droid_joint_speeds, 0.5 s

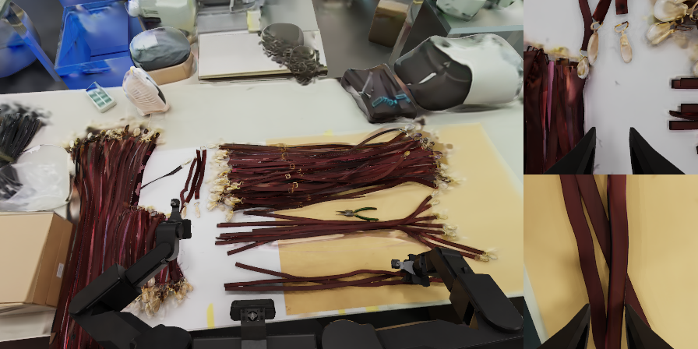R joints -60 83 95 -77 -11 60 -8, 249 -536 45, -3 25 -97, 98 -18 -7, 29. L joints 38 -49 -52 114 51 51 -75, 434 274 136, 43 0 -90, 0 -100 0, 27. Camera 20 -29 1245, 49 0 -87, -3 -100 -2

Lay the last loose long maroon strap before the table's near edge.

[-0.31, 0.20, -0.24, -0.16, -0.18, 0.54, 0.28, 0.70, 0.00, 0.00, 0.00, 0.00, 0.00, 0.00, 0.00, 0.72]
